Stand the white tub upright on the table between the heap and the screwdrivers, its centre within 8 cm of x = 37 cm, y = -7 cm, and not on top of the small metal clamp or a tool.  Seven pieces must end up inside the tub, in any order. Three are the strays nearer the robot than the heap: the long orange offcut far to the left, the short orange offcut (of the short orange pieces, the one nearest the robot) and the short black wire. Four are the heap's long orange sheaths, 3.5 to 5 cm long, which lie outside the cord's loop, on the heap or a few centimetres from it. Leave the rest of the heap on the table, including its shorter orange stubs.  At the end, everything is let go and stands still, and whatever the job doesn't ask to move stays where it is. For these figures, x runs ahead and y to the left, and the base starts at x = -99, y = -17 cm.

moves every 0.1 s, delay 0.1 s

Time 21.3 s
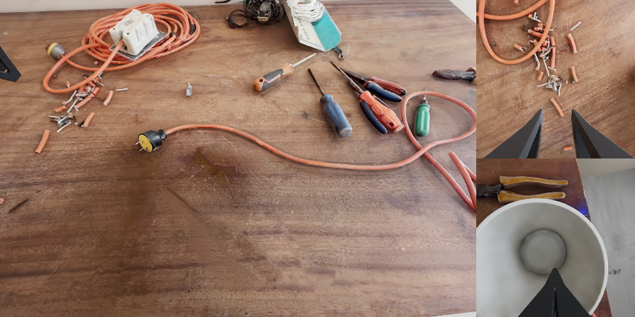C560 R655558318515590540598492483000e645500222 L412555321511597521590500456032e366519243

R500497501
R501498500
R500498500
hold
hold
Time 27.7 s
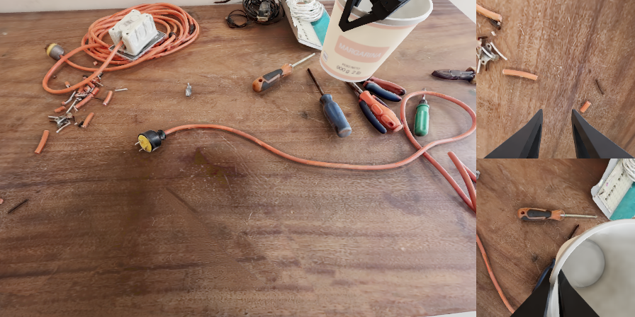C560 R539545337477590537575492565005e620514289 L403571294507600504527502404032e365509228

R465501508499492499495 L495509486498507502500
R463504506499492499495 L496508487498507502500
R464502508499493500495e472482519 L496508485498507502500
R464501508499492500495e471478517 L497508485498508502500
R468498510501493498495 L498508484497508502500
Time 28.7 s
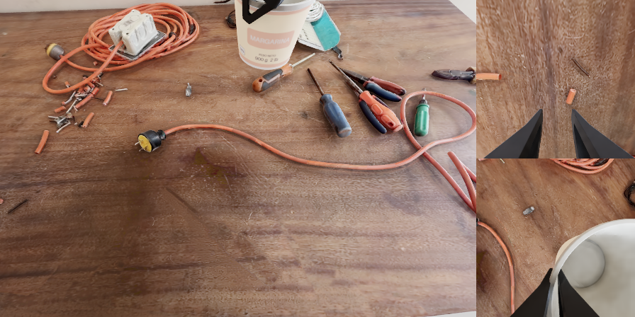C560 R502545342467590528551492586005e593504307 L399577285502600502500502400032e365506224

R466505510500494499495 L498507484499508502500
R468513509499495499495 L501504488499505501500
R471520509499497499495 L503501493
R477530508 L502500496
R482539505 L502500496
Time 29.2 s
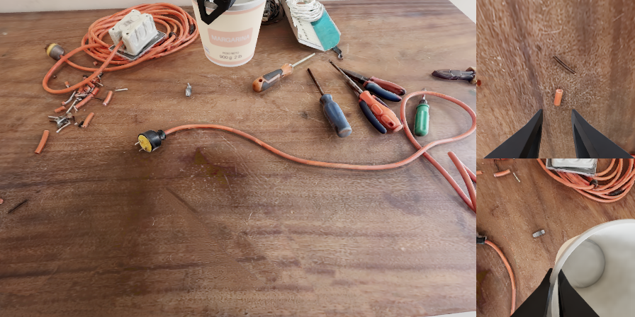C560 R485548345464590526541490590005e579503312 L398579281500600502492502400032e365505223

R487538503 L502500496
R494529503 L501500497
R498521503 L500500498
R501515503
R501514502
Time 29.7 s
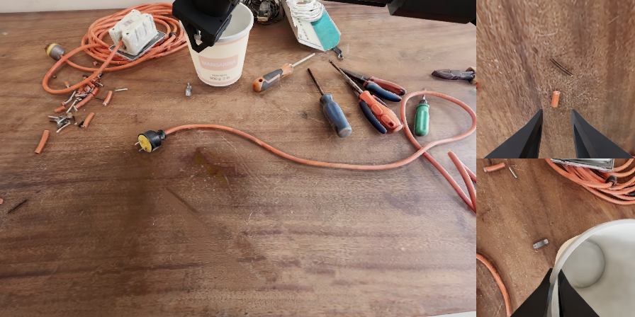C560 R480560345464590525541491591005e573509314 L398580280500600501491501400032e365505222

R500509502499500499525
R501507502499500499525
R501505502500501500519
R500505501
R501506500
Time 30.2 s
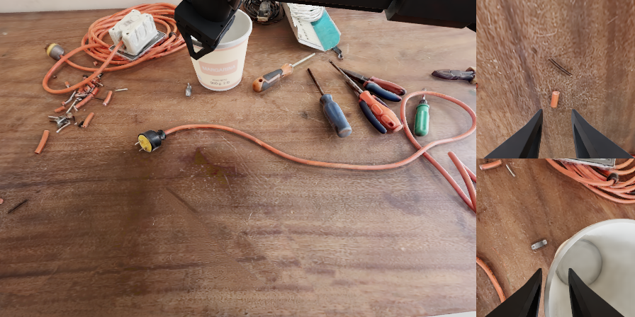C560 R480562346464590526541491591028e573511314 L398580280500600501491501400032e365505222

R501506499
R501505499
R500491500
R500480500
R499480501
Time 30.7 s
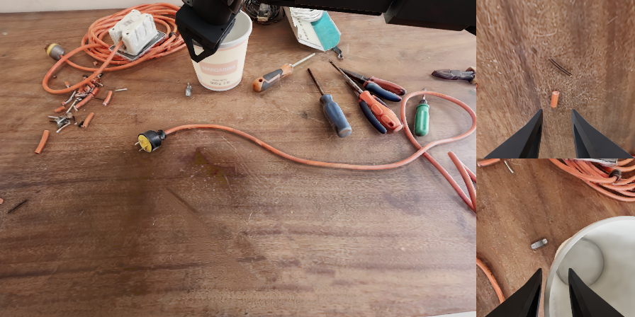C560 R481563345465590525542491591028e573511314 L398580280500600501491501400032e365505222

R498475503
R498475501
R497475502
R497477502
R498481501
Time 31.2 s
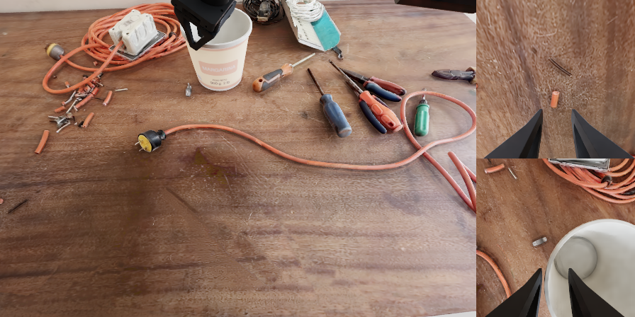C560 R481557345466591525542491590028e574507314 L398580280500600501491501400032e365505222

R498482502
R498482502
R498482502
R497482502
R497485502e498486498
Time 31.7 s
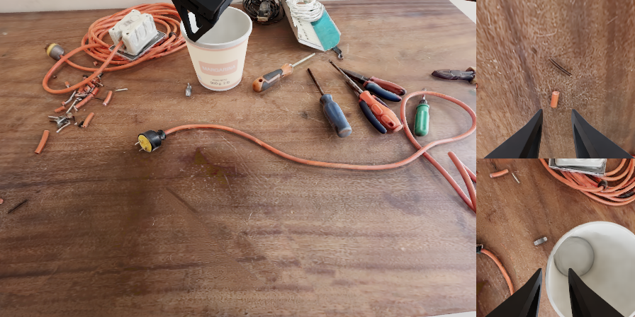C560 R481553345466591525542491591028e574505314 L398580280500600501491501400032e365505222

R497487502e498487498
R499490503
R500496502
R500498501
R500497502
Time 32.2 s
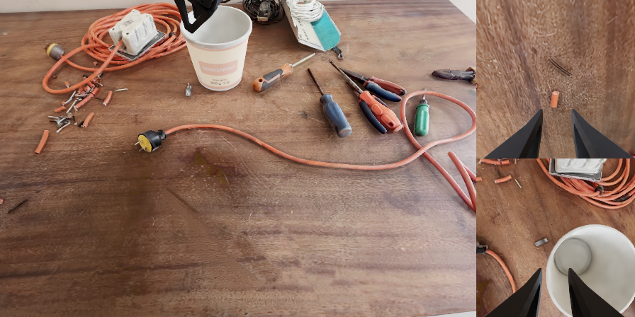C560 R481549345465590525542491590028e574502313 L398580280500600501491501400032e365505222

R500497501
R499497501
R499498500
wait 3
L503501500
L505503501
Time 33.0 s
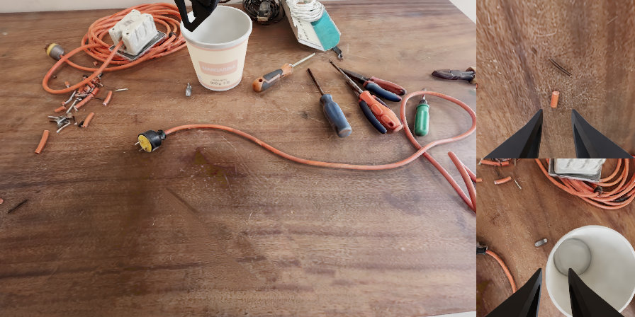C560 R481549346465590525542491590028e573501313 L399580280500600501491501400032e365505223

L507504501
L508505501498500500500
L508507500
L505510501
L502508500
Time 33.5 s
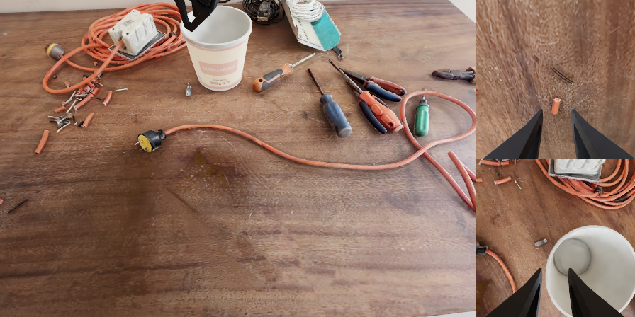C560 R481549346465590525542491590028e573501313 L400581280500600500492500400032e365506224

L502507499
L502508500
L503509500
L503509500
L503509500
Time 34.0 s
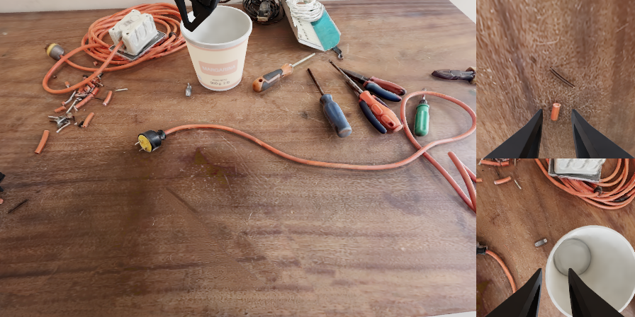C560 R481549346465590525542491590028e573501313 L400583280500600500493500400032e365506224

L503509500
L503510500
L500500500500500500500
hold
hold
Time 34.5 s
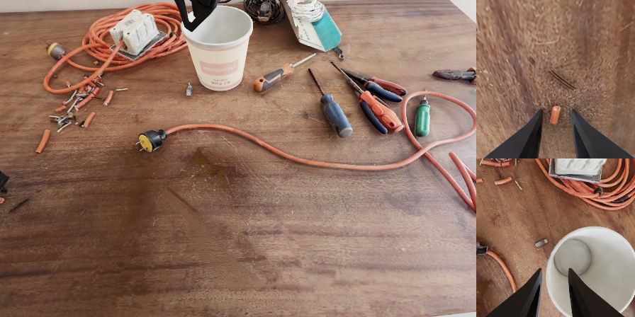C560 R481549346465590525542491590028e573501313 L400585281500600501492501400032e365506225

hold
L501501501500500499468
L500501501500500500468
L499501501500500500482
L500501501500500500494
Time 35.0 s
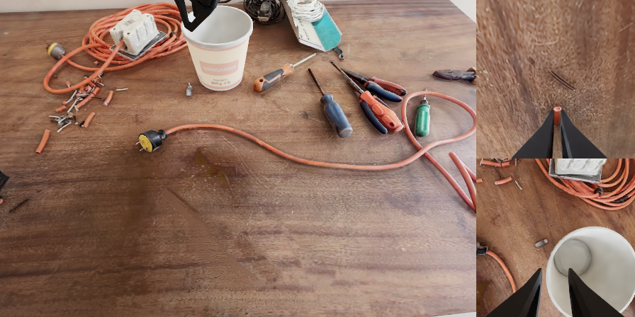C560 R481549346465590525542491590028e573501313 L400584280500600501492501400007e365506225

L500501500500500500494
L500500500500500500494
L500483500
L500465501
L497471508504500501494
L494485510506499501494
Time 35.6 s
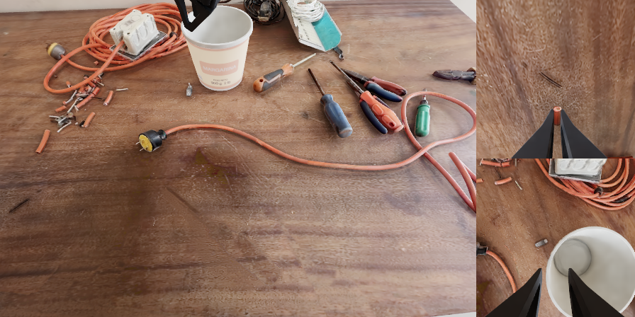C560 R481549346465590525542491590028e573501313 L402579278501600497491497400007e365506224

L495494505503498501494
L495493505503498501494
L496493504
L496493505
L497495504
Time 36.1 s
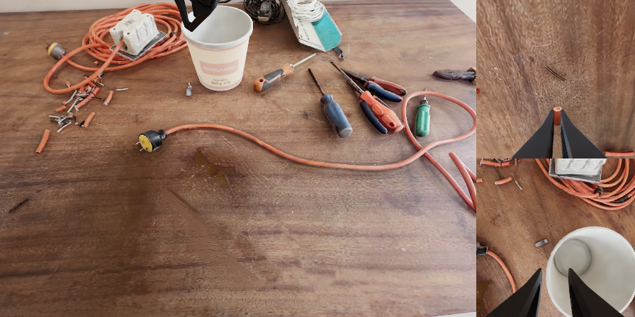C560 R481549346465590525542491590028e573501313 L401577279500600499491499400007e365506223

L499497503
L499498502
L498498501
hold
hold
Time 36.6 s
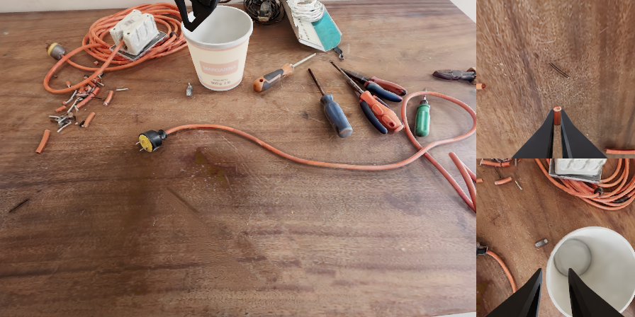C560 R481549346465590525542491590028e574501313 L400576280500600501492501400007e365506223

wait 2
R513498495499502500500 L511496509500498499494
R525497491499504500500 L521492517500497498494
R533495485499503500500 L529493524500498497494
R533495481499502501500 L532494523499498497494
R531495480499502501500 L530492524500498498494
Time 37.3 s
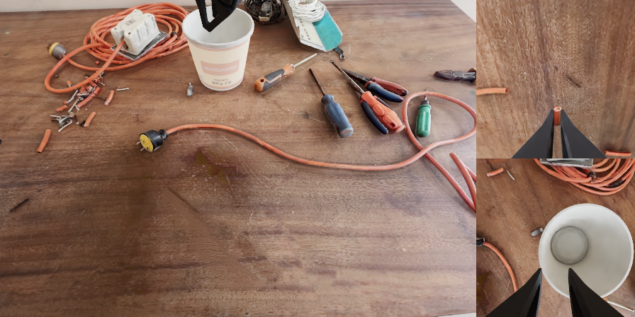C560 R490549344466590526548493587028e582501311 L407573286501600500499500400007e365509229

R531494479499502501500 L531490523501498497494
R530492480500502501500 L532490523501498497494
R530491480500502502500 L532490522500498497494
R530492480500502502500 L532493519499499497494
R531492480499502501500e532494480 L531494518498498498494
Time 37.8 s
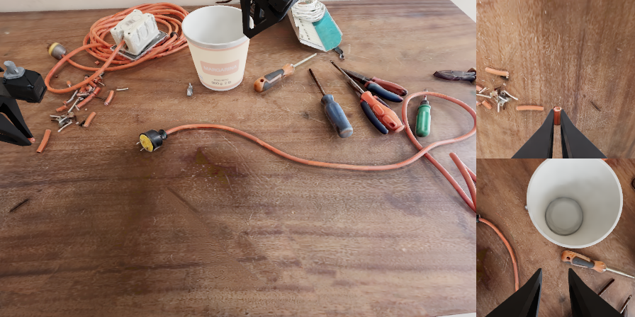C560 R507548338468591527556495583028e597501304 L421566299506600503508503400007e366514244

R530492480499502501500e531493479 L530495518498497498494
R532492483501502501500 L530492520499498499494
R532497481500502501500 L530494519498498498494
R532497481499503501500 L529493520499498498494
R531496480499503501500 L529494520499497499494e515488533
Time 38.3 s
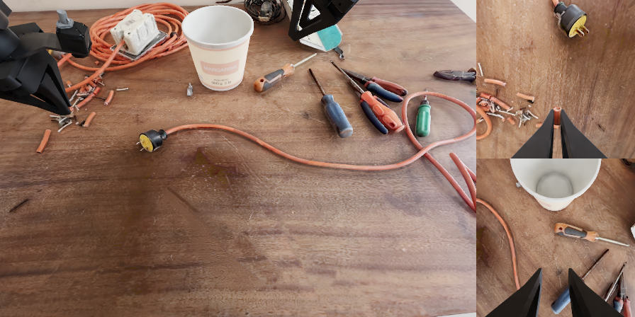C560 R523545332468591527562498579028e612499294 L435561310509599504516502401007e371511259

R531493481500503501500 L529493520499497499494e517483532
R531492482500503501500 L529492520498497499494
R530492482501503502500 L528495520498497499494
R517494487e516494479 L528495521499497499494
R504495491e505491490 L529493521499497499494e522479528
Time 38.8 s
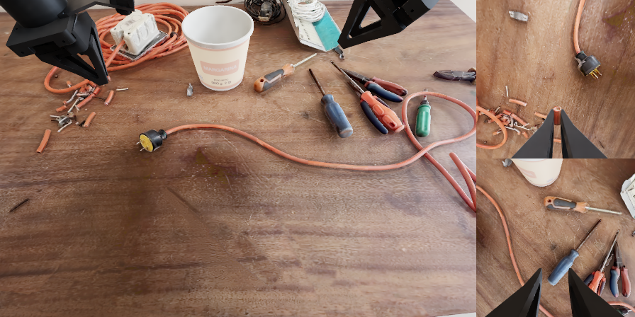C560 R539544326469591528569501573028e625500282 L448557321512599505524502403007e379506273

R498498495501498498500 L530491521499497498494e524475527
R497503493499497499500 L526491522500496500494
R496502494 L527496521499496499494
R497502494 L528498520498496499494e527482524
R497502495 L530496521499496499494e530477524
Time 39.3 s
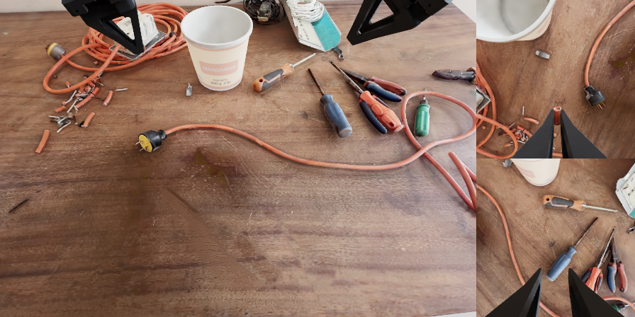C560 R540542325469590529568500573028e626498279 L462551332517598506532501405007e389499285

R498501497 L526495523500496501494
Re498493499 L528500521499496500494
Re499492499 L529503522499496500494
L530504521499496499494e534485521
L530505522498496499494e535484519
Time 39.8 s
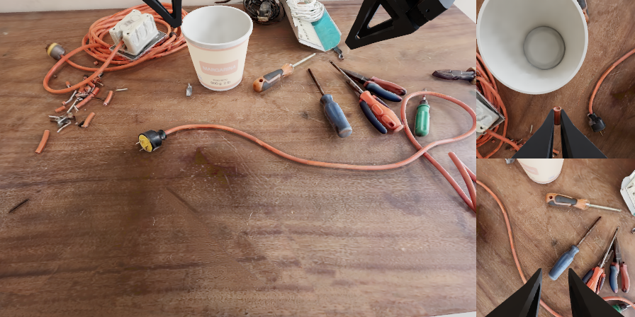C560 R539543324469591528567500574028e626497279 L477548343519598509540501408007e402493295

L525505523500495502494
L528505524500495499494
L526515520499496500494
L526522520499495500494
L519537512498498500494
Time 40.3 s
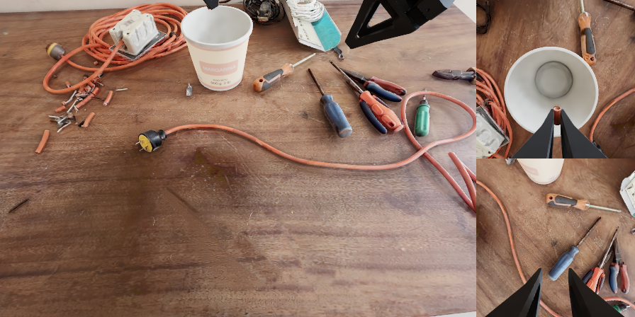C560 R539543324469591528567500574028e626496279 L490547355521597514548502412007e416489302

L513546507497499501494e519518514
Re499494499 L503548501496499502494e511518511
Re499493499 L500542498497500503494
L501534496
L501530495
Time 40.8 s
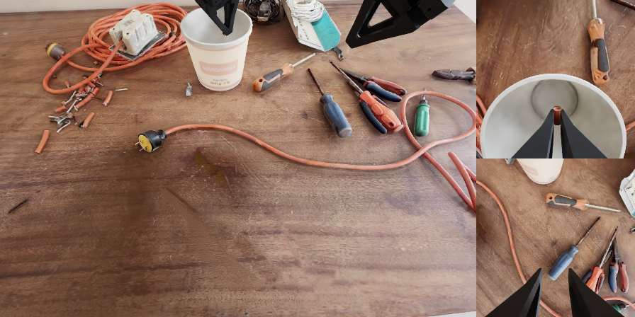C560 R539543324469591529567500574028e626495278 L495561359522597514550501414007e423495307

L501527495
L501526495
L501522495
L502520495
L501519495
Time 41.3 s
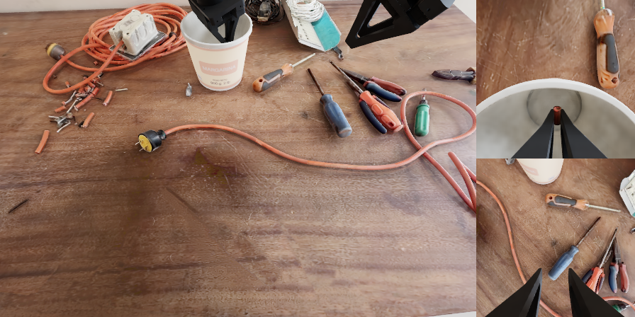C560 R539543324469591529567500574028e626495278 L495567359522597513550500414007e423499309

L501521495
L501522495
L501521495
L501517494498501502514e502512503
L501514494498501502511e501510502
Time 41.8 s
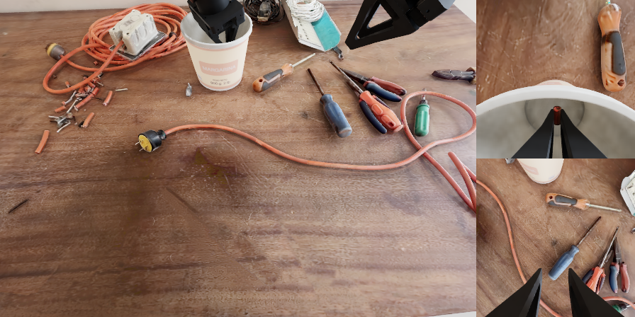C560 R539543324469591528567500574028e626495278 L494571359521597514550501414007e423500309

L504511494498501500509
L503507495
L503507495
L503507495
L503505496
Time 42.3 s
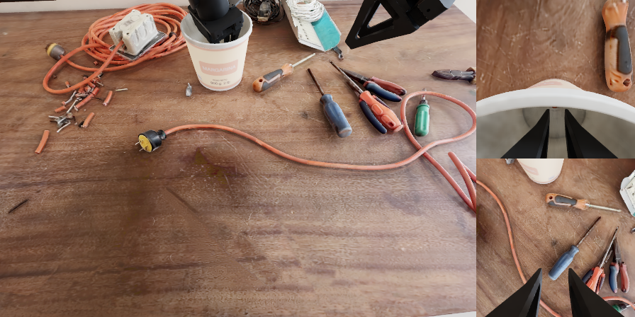C560 R539543324469591528567500574028e626495278 L494573359521597513550500414016e423502309

L503502498
L502500499
hold
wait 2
L500483499
L500466499
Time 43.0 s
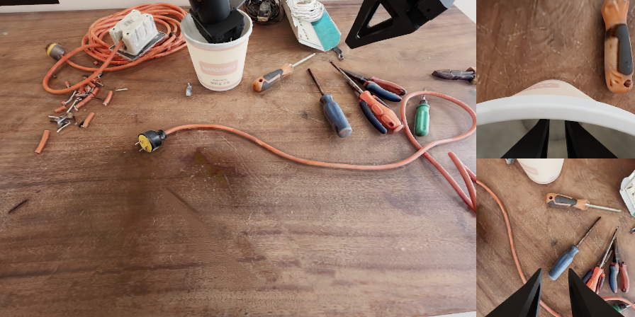C560 R539543324469591528567500574028e626495278 L494574358520597512550500413016e423502309

L499448498
L496434499
L486446491502498500500
L477464484501497500500
L473483475499498501500
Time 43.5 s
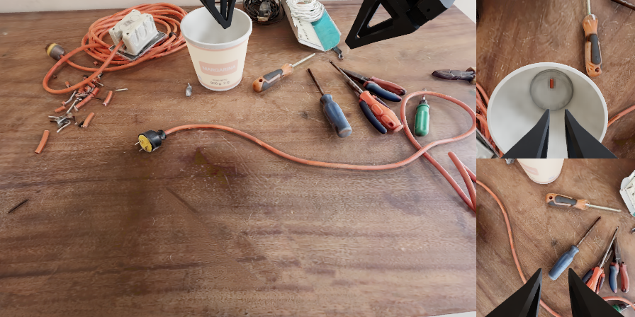C560 R539543324469591528567500574028e626495278 L492554355519597512551500414016e420493305

L473489474499498501500
L474493472499498501500
L472496472499498502500
L472499471499498502505e475486477
L472502471499498502505e477486477
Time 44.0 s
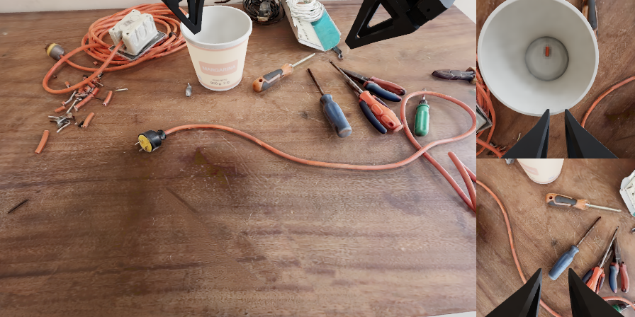C560 R539543324469591528567500574028e626495278 L480551344517598511556500417017e406490297

L470503472499498503500
L471506472498497502500
L471508472498497502500
L472508472499498502500
L472508473499498503500
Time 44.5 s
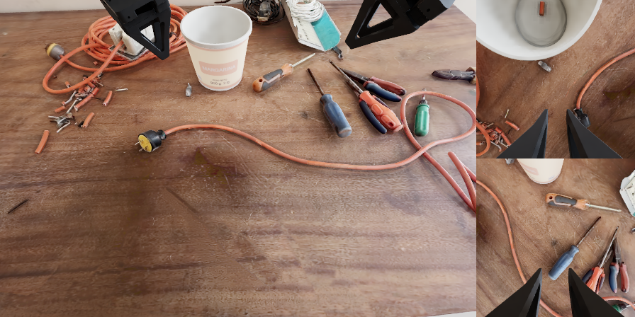C560 R539543324469591528567500574028e626495278 L467555332514599509560499420020e395488287

L472509473498497503500e481495476
L473509474499497502505e481496476
L472509473499497502505
L472510473498497502500
L473510473498498502500
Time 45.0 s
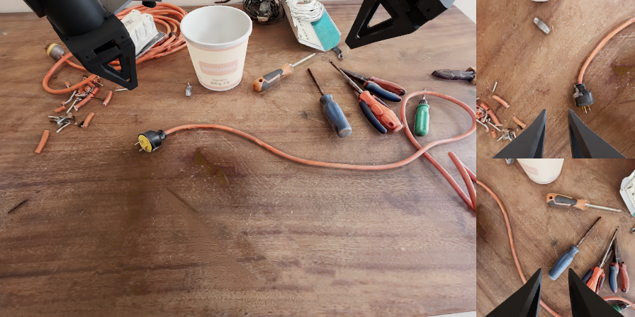C560 R539543324469591528567500574028e626495278 L454560320510599508564500423024e386489277

L474509474499498502500
L473509472498497501500
L473509472498497501500
L473509473499496502500
L475510473499497502505
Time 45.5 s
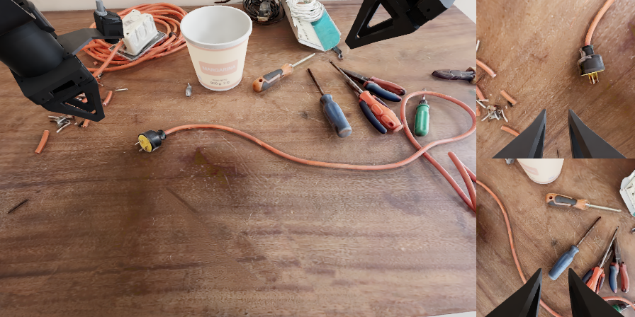C560 R539543324469591528567500574028e626495278 L442565309507600506567500426024e376494264

L476510472498497501505e481518465
L475509473498497501505e482520462
L477511473498496499500
L477511473498497500500
L476511473498497501500
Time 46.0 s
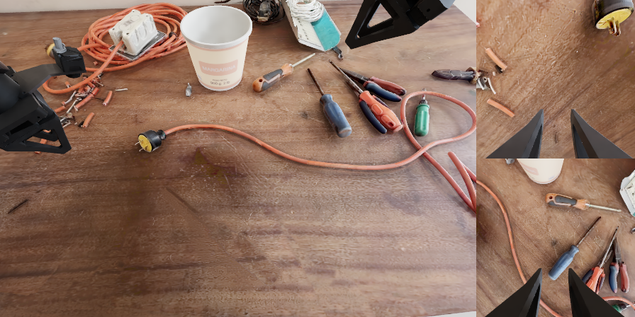C560 R539543324469591528567500574028e626495278 L429570298503600505571502429030e369502247

L476514470496496500500
L477515470496496500500
L478513473497496501500
L482511476497497500500
L487510479497498500500
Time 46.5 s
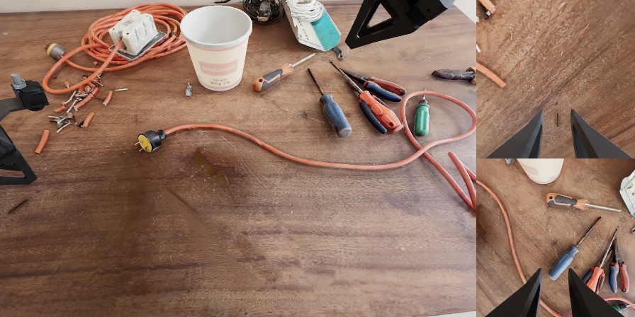C560 R539543324469591528567500574028e626495278 L417575287501600504574502433030e365508230

L492507486498498500500
L494506488498498499505
L493506488498499500505
L492506487
L494506489
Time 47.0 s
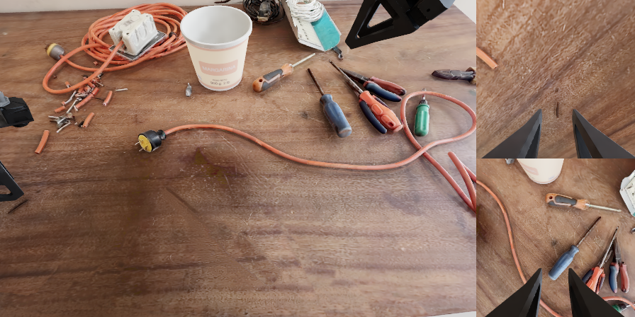C560 R539543324469591528567500574028e626495278 L413577282500600503575502434034e365510221

L494506490e501496492
L493506490498498500500e501495492
L492503492498497501500
L493499497
L495499499
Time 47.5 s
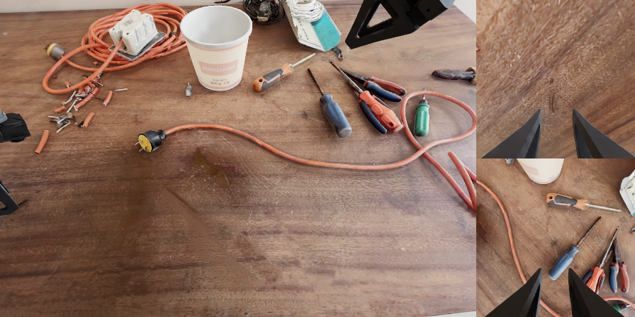C560 R539543324469591528567500574028e626495278 L411579278500600499575500434034e365510218

L496499500
L497499500
L497499500
L497499500
L498499500
hold
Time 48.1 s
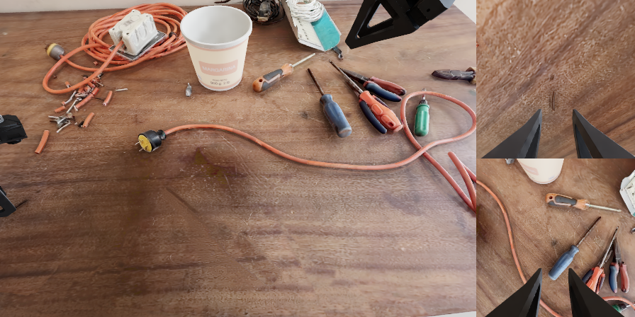C560 R539543324469591528567500574028e626495278 L411579277500600499576500435034e365510217

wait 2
L499502502
L500505504
L500505503
L501506502
L502508502
